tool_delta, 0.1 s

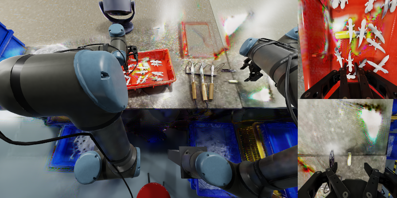R 617 664 432, 0 100 0, -1 0 -100, 88. L -162 711 517, 0 100 0, 22 0 -98, 29. Camera 753, 0 93 37, 100 0 0

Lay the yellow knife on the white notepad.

R500500500500500500500 L500500483500500500499
